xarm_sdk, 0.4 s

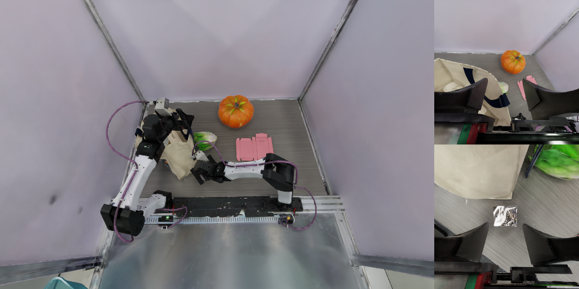R 173 103 43, 50 42 -76, 66 -75 2, 83. L 347 184 326, 91 -40 -13, -33 -87 37, 88. Camera -170 16 951, 50 2 -87, -1 -100 -3
right.set_servo_cartesian([172.9, 102.9, 43.0, 178.6, -40.8, 41.9])
right.set_gripper_position(808)
left.set_servo_cartesian([346.9, 184.4, 326.2, 109.8, -66.9, 47.8])
left.set_gripper_position(850)

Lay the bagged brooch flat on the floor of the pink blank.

right.set_servo_cartesian([173.4, 106.9, 20.0, 179.5, -40.8, 42.4])
right.set_gripper_position(817)
left.set_servo_cartesian([346.9, 184.4, 326.5, 109.7, -66.9, 47.9])
